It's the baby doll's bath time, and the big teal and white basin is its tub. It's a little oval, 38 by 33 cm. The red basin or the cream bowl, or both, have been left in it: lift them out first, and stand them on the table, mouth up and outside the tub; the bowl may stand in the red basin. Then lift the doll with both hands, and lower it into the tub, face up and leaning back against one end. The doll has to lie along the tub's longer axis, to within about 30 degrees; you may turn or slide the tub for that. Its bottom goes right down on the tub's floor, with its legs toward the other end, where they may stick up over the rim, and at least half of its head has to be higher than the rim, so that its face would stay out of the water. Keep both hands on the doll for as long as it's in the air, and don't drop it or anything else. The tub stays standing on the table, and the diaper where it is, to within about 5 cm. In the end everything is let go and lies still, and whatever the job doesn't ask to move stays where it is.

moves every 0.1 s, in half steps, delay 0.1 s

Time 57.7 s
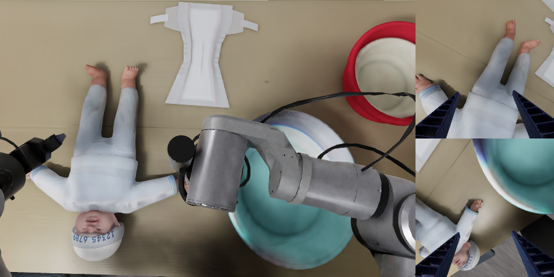C582 R495687254492600498570504428085e565618240 L404703277507587549583468545086e407666186

R439528491494522521500 L479520470477484490500e464470505
R437528491494522523500 L475522468475486490500
R437528489492520521500 L479524468475486488500
R435526487492520521500 L480520472477484490500
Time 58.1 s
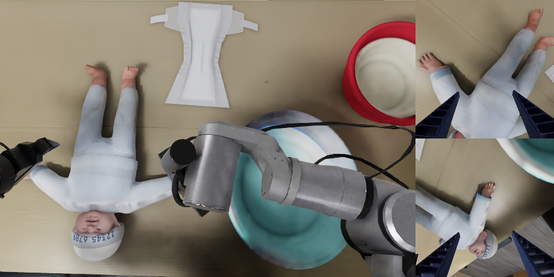C582 R480693252475597496555510417085e563626238 L400708270511594532573471561086e401660189

R437528489494522521500 L479520470477484490500e470468506
R439530489494520521500e493556483 L479518470477484488500e464460507
R443540487493516519500e490560481 L475522464475484490500
R449546488493516519500 L479522468475486490500
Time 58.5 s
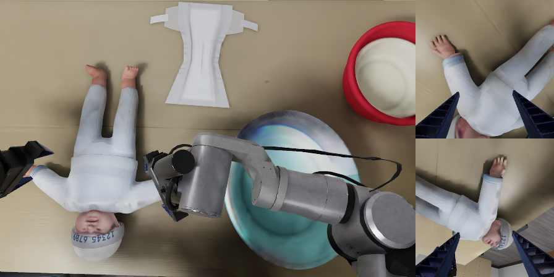C582 R467699251460592497540514410085e561634236 L395712263516597517563477574086e397654191

R473530494495510510500 L489512485486492495500
R490534495496504502500 L491510487490492495500e478470504
R490540499498504502500 L488512481485490493500e474464504
R494544495 L480516476484492495500
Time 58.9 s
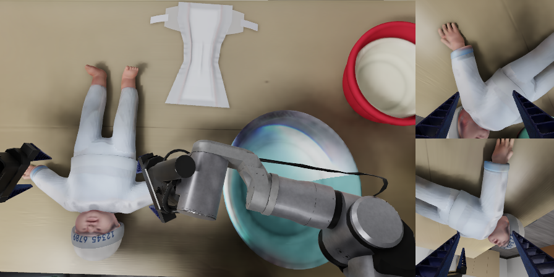C582 R462705250455589497534515407085e559640234 L394714260519598509557481580086e395651194

R496528496 L493508489492494497500
R498522498 L493504493494494496500
R500524500 L493504491492496497500e489478507
R502524498 L495504490494496496500e486474505
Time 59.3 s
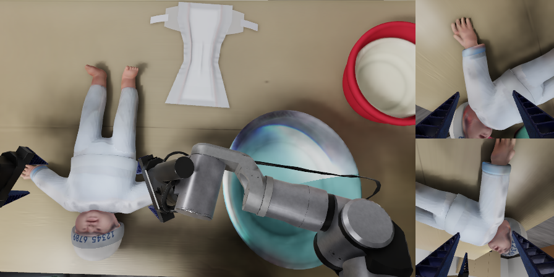C582 R461711250455589497534514407085e558643232 L392716257522597503553485583086e394648196

R500518498 L491506491494496500500
R500516498 L495506492494498498500
R500516498 L496502496496498498500
R500516498 L496502496496496498500
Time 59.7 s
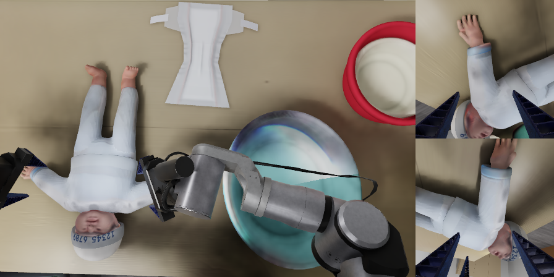C582 R461714250455589497534514407085e557644231 L391717255524597499551488585086e392645197

R500516498 L496504494e490480505
R502512498 L498502496498498498500e488478501
R502506498 L494502495
R502504498
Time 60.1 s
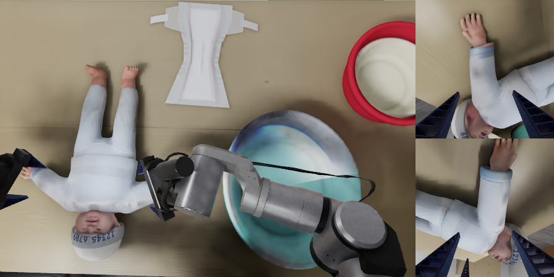C582 R461716250455589497534514407085e557645231 L390718254525597498549489586086e391642197

R502504498
hold
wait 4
R500526496498500500500 L506524500498500504500
R500550494494500500500 L512550499496500506500
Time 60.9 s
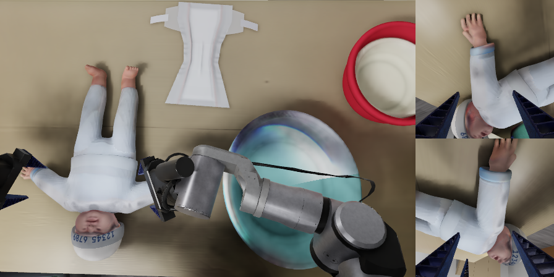C582 R461717250455589497534514407085e556646230 L390719255524597498549490586086e391643198

R503564492494502498500 L520560496496502504500
R502558496496502498500 L514554497
R502538496 L510534497
R500530498 L508530497
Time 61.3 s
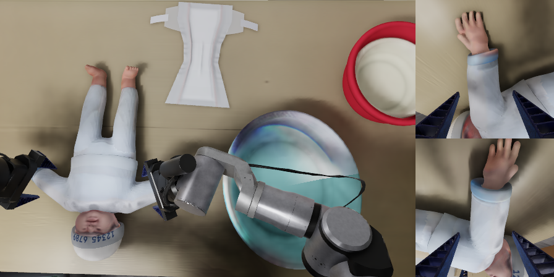C582 R461728249455589495534512407085e554650228 L393729254521598496550492586086e394647199

R498532498 L508532499
R500532496 L510532497
R500518500 L506518498
R500514500 L504516498
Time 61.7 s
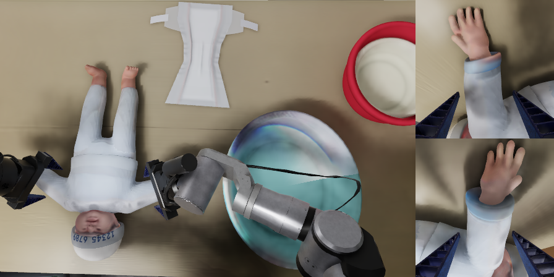C582 R461735249455589495534511407085e551652226 L394735254521598496550492586086e396649200

R500516498 L504518498
R500516496 L506518498
R498514498e492494505 L506514500
R498512498e492492505 L506512500
